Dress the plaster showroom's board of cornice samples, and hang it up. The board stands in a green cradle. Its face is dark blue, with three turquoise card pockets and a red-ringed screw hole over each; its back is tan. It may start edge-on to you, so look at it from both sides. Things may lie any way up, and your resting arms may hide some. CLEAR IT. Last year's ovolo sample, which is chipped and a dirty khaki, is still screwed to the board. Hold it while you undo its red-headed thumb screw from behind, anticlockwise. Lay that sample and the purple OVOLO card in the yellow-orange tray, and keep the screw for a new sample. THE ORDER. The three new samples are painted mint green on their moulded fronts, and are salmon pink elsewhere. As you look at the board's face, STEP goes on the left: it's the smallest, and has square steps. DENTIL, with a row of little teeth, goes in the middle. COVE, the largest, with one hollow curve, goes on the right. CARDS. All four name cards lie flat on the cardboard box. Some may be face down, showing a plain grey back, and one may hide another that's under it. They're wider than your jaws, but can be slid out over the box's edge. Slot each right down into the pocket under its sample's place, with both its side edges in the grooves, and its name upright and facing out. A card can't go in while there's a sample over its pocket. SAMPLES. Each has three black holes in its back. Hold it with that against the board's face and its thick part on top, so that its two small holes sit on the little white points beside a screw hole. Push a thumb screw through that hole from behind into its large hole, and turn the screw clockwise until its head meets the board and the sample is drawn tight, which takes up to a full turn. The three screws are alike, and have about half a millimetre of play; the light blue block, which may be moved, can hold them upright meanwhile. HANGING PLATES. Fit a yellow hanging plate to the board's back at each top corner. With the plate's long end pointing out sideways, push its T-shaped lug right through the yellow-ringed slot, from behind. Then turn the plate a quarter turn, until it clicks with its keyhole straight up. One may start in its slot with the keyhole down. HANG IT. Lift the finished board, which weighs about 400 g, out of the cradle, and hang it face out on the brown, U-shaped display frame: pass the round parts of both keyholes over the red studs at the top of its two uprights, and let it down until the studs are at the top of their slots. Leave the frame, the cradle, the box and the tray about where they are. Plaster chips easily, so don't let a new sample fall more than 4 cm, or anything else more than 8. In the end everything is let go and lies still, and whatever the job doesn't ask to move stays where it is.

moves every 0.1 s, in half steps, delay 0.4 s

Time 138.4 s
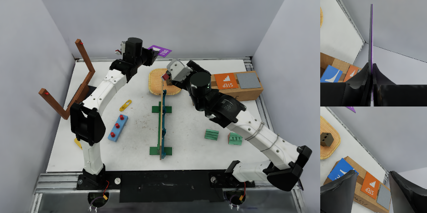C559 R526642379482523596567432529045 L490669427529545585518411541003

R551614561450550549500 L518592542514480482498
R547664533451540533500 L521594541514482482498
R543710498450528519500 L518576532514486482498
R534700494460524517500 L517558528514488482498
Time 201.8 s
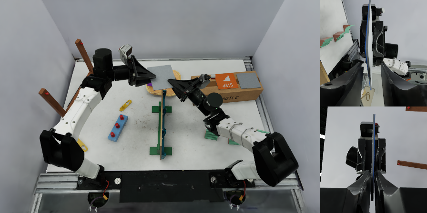C559 R506655377434477571478597511003 L489652378593520530525404488015

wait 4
R500502500500500498522
R500502500500500500522
R500502500500500500519
L498504498
L498504498
L498504498
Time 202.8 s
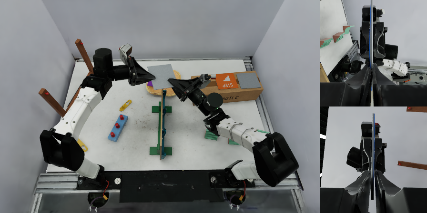C559 R506655377434476571478597511014 L489652378593520531525404488003

L498504498
R498500500 L498504498
R498500498500498500500 L498504498
R514508480 L498500498500502498498
R530516463 L500494500
R535542435491486496500 L499468496504500491498
R530566416481474490500 L497440493505500483498
R520556428466454487519 L494378487524498470498
R509544443452436483519 L490322480541496457498
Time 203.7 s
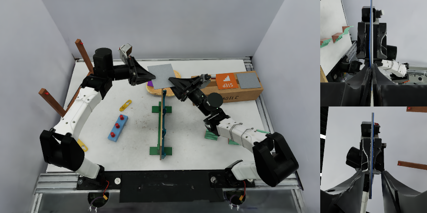C559 R506655376434476571478597512024 L490652378593520531524404489003

R520514471440424482513 L482324454555496447498
R529478485434416483500 L475344428564496441498
R538438505439418486500 L474450426549494448498
R539430518441424489500 L477546441529496455498
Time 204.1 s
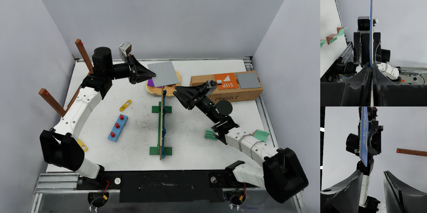C559 R512658367427481565480598506035 L490647379594514532519402489003

R514450513451436491500 L485596473508494467498
R495470505458448494500 L489602494499494475498
R484500489468462496500 L492548498501492482498
R489512486476476497500 L493506497507494485498
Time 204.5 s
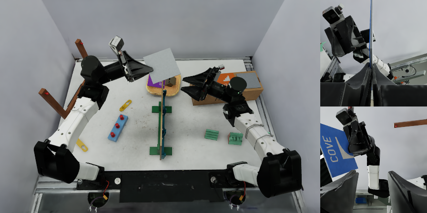C559 R519649371410497543489598483042 L488633370594486532497406467003

R491516484482484499500 L494484497508494489498
R492514486488490498500 L494486497506494491498
R492510490490492498500 L496494501501494494498
R491508492492492498500 L496496501501494494498
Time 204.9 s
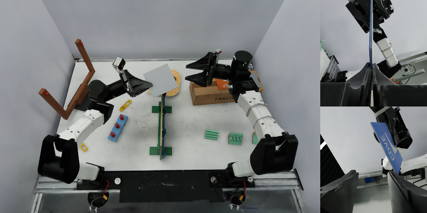C559 R521641375403504524496595469042 L487650368592479534490405470003

R493506495494494499500 L498500502499496496498
R496504499
hold
hold
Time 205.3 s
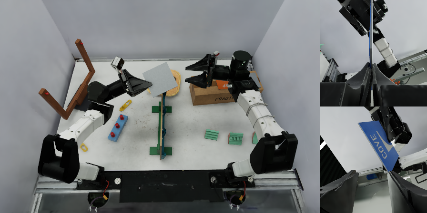C559 R520642374402506520498593465042 L487648368591476534488407466003

hold
hold
hold
R494502501528498493500
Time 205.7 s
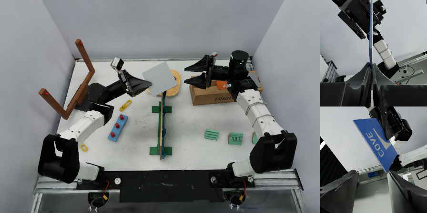C559 R519643373402507518499593462042 L486648368590474536487407467003

R485506503556498486500
R479506504572496483500
R477508506577496482500
R476510510577500482500
R477510514575500482500
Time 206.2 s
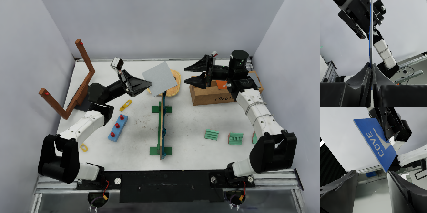C559 R519642373402507517501594467042 L486648369590474536487407467003

R477504512568502485500
R478496510560500487500
R485500513540504491500
R493502517523508494500
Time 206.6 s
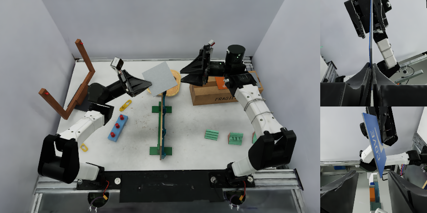C559 R515641372401508514508600503042 L486648368590474536486407467003

R488510520511510496500
R480512521505510497500
R470510519502508498500
R466508518502506498500
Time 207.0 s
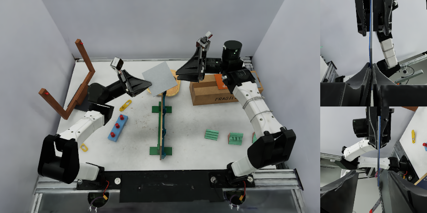C559 R512639372401508514512594531042 L486648368590474536486407467003

R468504518502506500500
R468500516504506501500
R481496515504506501500
R489494514504508501500
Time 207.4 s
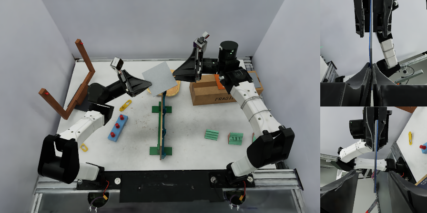C559 R508641372401510514514594532042 L486648368590474536486407467003

R497490516504508503500
R499492514502508502500
R500492512502508502500
R500494512502508502500
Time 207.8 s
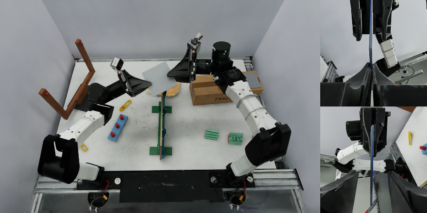C559 R504643372401510513514594532042 L486648368590474536486407467003

R500494510502506500460
R501496506502504500460
R501500504500502500472
hold
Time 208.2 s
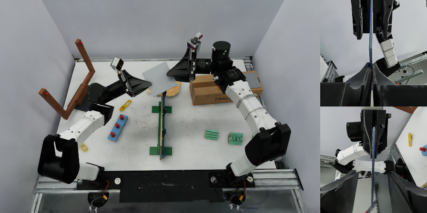C559 R504642373401510514514593533042 L486648368590474536486407467003

hold
hold
hold
hold
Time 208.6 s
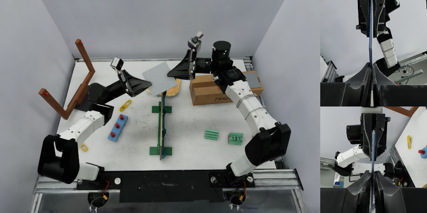C559 R503642374402510516515593533003 L486648368590474536486407467003

hold
hold
L500500500500500500522
L500500500500500500522
L500500500500500500519
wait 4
L500496492502504498500
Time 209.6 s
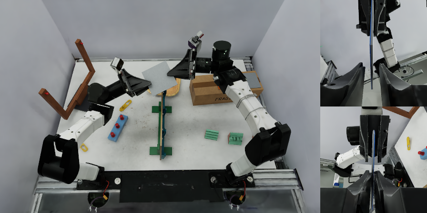C559 R503642375402509517515593534003 L486648368590475536486407467024

L501494486504508499500
R498490508504504503498 L478500475504508499500
R497478514509508506498 L455504469504506499500
R521480527514524513498 L434516475500500498500
R544488537519538520498 L422514483500492498500
R585534533512560525498 L443504489503494496500
R621568525505574527498 L469496490
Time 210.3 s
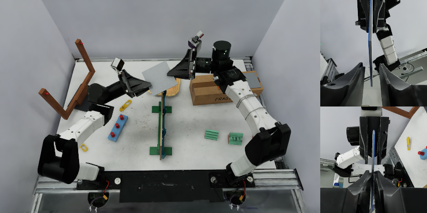C559 R503641375402509517514593534003 L486649366591475533486407467024

R635624516490584512498 L489490494
R636662514474588497498 L493492497
R587608537473572468498 L492494500
R542550559474554446498 L491496502
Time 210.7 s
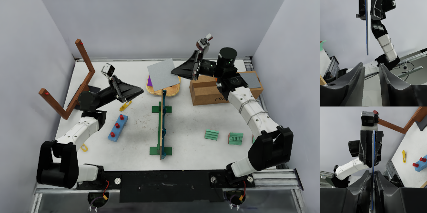C559 R510646379406503534515593534003 L477652364590475536487406467024

R512502555476534426498 L493498503
R504490531476520414498 L495498503
R519522487468510404498 L497502504
R535554456458504398498 L497502504
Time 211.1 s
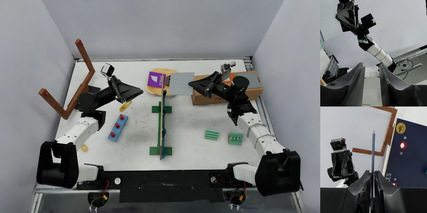C559 R528665382427512567527595513003 L476651363590474534486407466024

R553566427455498396498 L499502504
R567560407456494398498 L499502504
R556538419469492408498
R542516441481492421498
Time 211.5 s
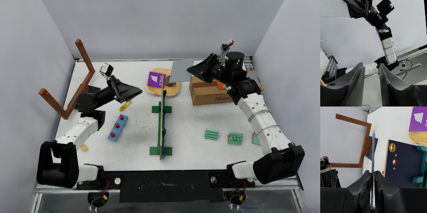C559 R527654390442536573558582505003 L476651363590473534486407466024

R503550493483496438498
R473592534481500450498
R454636558479504459498
R443648573482506466498
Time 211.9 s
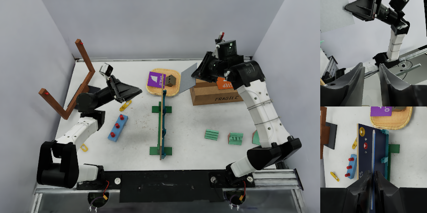C559 R530654383462565566585552497003 L476651363590473535486407466024

R438638568489508473498
R433630562494508478498
R436616539495506485498
R443606520494502487498
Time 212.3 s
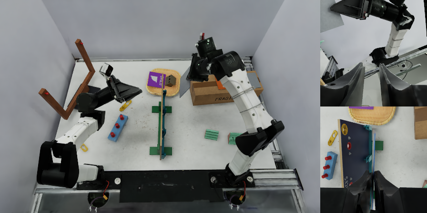C559 R525666388477578559595532495003 L476651363590474535486407466024

R467568504498502491498
R486534499501504494498
R500516500501504494498
R505512497501504494498
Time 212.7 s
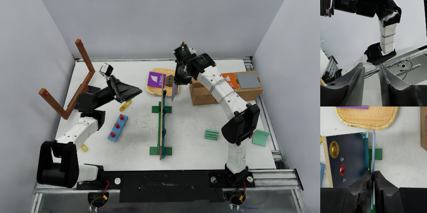C559 R514686396485583554597522493003 L476651363590474535486407466024

R505514495499504494498
R505514493499502494498
R503514493497502493498
R502512492
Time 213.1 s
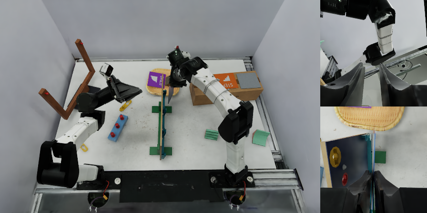C559 R510690397486583554598521493003 L476651363590474535486407466024

R501506494
R503506496
R505506497
R503506496
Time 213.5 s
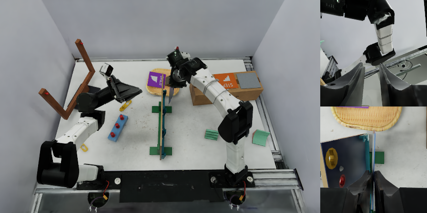C559 R510691397488583554598519492003 L476651363590474535486407466024

R503506496
R503504496
hold
hold
hold
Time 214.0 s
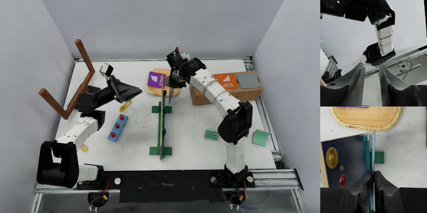C559 R510692397489583554598518492003 L476651363590474535486407467024

hold
hold
R494498497502498502498
R489498494
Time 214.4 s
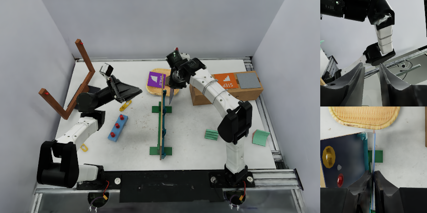C559 R511692396489584553598517492003 L476651363590474535486407467024

R481498490502496502498
R476496487502494502498
R476496487502494502498
R480496488502494502498
R483496491502494502498
R483496491
R481496490502494502498
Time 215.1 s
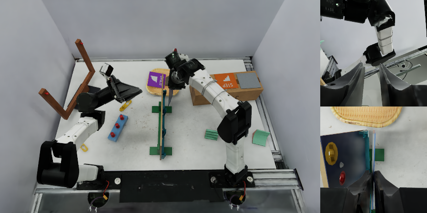C559 R509693395489584553598517493003 L476651363590474535486407467024

R482496488502494502498
R485496493
R491496496
R493496497
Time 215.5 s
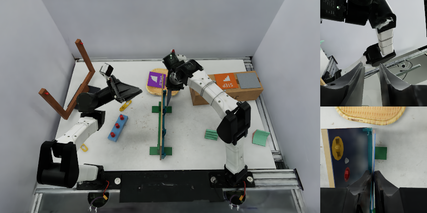C559 R507693393488584553598517495003 L476651363590474535486407467024

R494496499
R494496499
R494496499
R494496499
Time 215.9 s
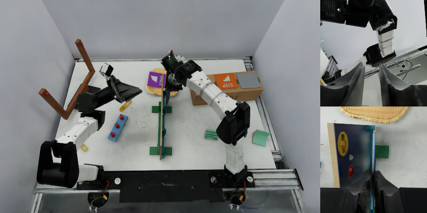C559 R506693392487584552598517497003 L476651363590474535486407467024

R494494499
R496492499
R498492500
R498494500
R498494500
R498492500
R500492500
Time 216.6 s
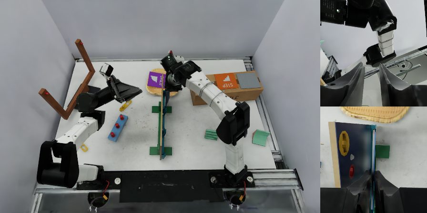C559 R505693392487584552598517497003 L476651363590474535486407467024

R500492498
R500492500
R500494500
R500494500
R500494500
R500494500
R502494500
R502494500
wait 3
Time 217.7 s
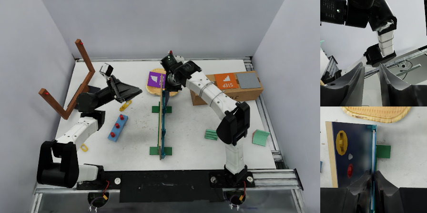C559 R505693392486584552598518497003 L476651363590474535486407466024

hold
R500504500
R498508500
R498510500498500500498
R496514501
R496518499496500497498
R494520501
R494520499
R496520501
R496520501
R496520501
R496520501
R494520499
R496520499
R496520501
R496518501
R496518499
R496514499
R498506500
hold
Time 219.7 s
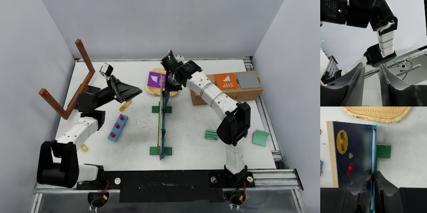C559 R505692392486584553598518497003 L476651363590474535486407466024

hold
R497508504
R493516507504500501498
R491522506
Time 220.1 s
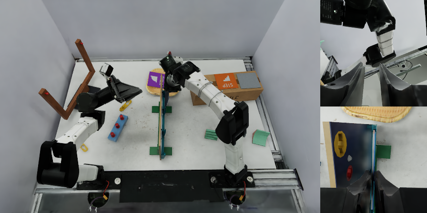C559 R504694392486585552598517498003 L476651363590474535486407466024

R491524506
R492512509
R495508507504502501498
R495506505
R495510503502502498498
R496512501
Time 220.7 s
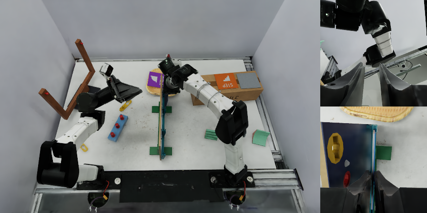C559 R503699392487585551599516498003 L476651363590474535486407466024

R497506504
R499502504
hold
hold
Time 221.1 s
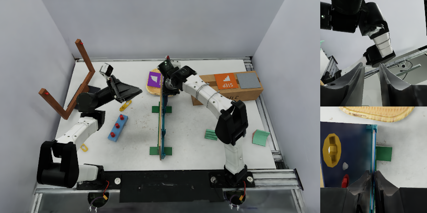C559 R503701392487585552599516498003 L476651363590474535486407466024

R499498504502502500514
R499498504502502500510
R499498504502502500509
R504500503
R506500501
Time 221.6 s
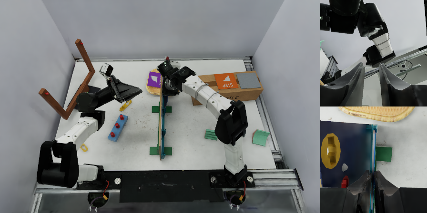C559 R503702392488585552599515498003 L476651363590474535486407466024

R506500501
R506500501
R506500501
R506502501
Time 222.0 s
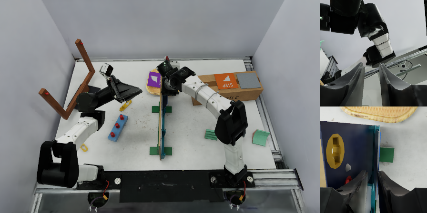C559 R502701392487584552599516498013 L476651363590474535486407466024

R506500501
R506500501
R504502499
R504502499
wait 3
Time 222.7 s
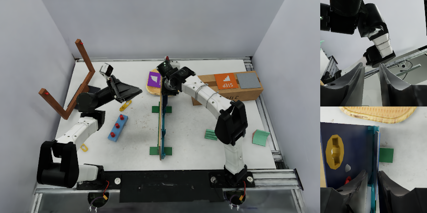C559 R502701392488584553599516498013 L476651363590474535486407466024

hold
R516482493496498497500
R529466485493498495500
R529442495498494498500
R523414506506490503500
R535420521513484505533
R553436522515480505533
R596462518512478500523
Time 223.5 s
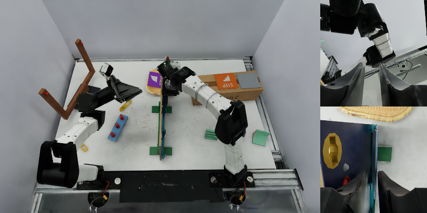C559 R504701392489585551599514497013 L476651363590474535486407466024

R628472521513476498500
R646472526517476497500
R644472534519474498500
R638472535521470498500
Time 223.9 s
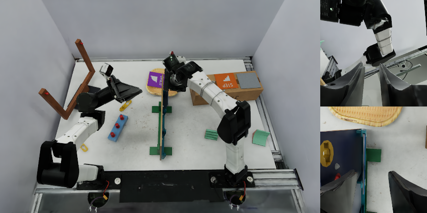C559 R511696395490585552599512499045 L476651363590474535486407466024

R633476538521468496500
R633480538521468496500
R633480538521468496500
R636480536521472496500
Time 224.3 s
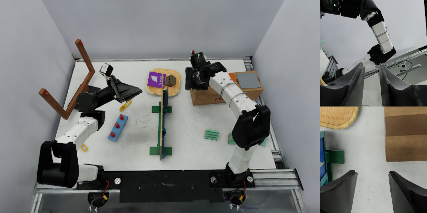C559 R538698397493584553600507502045 L476651363590474535486407466024

R638478537521474496500
R614478532521480498500
R592480530519482498500
R542482526514482501500
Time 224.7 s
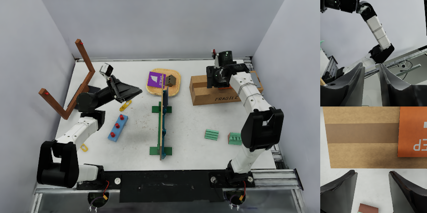C559 R565700402494583555600503506045 L476651363590474535486407466024

R504486523512482502500
R484486521509482504500
R482482521509484504500
R482482519509486504500
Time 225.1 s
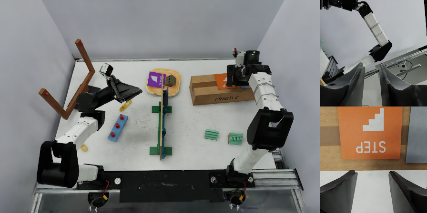C559 R588699404497580559600499506045 L476651363590474535486407466024

R482482519509488504500
R484482519509490504500
R489482516509494504500
R491484513508496502500
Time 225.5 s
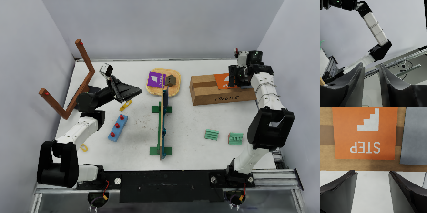C559 R589700405496580559600499509045 L476651363590474535486407466024

R496486509
R499488506
R500492502
hold
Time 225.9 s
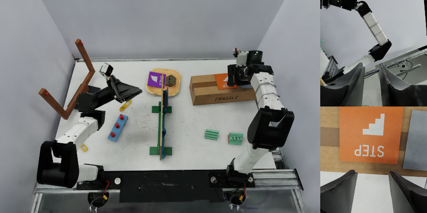C559 R587699406492579561599500513045 L476651363590474535486407466024

hold
hold
hold
R498506512496502499490
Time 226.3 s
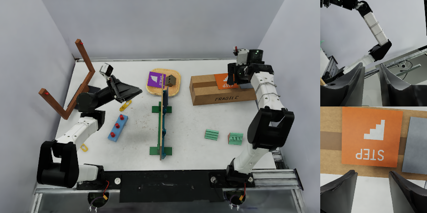C559 R587698407491577563599500514045 L476651363590474535486407466024

R497514526494504501490
R492522553490506500493
R491538568486508499500
R495538546484510499500
R496542544482510499500
R498538544482512499500
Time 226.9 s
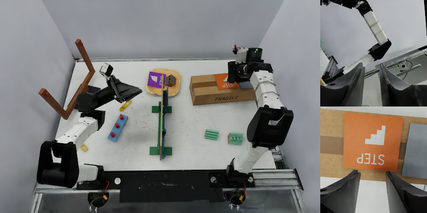C559 R586697411490576564599500515036 L476651363590474535486407466024

R501524539486512499500
R498530544488512500500
R498534542488510500500
R500526553492510498500
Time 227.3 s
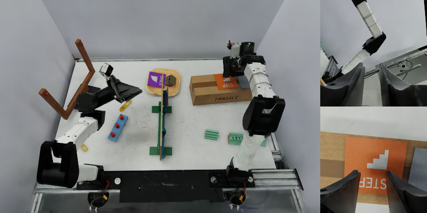C559 R583701422490578561599500516036 L476651363590474535486407466024

R502546533490510498500
R502566500484510499500
R505556483484510499500
R509546483488508500500
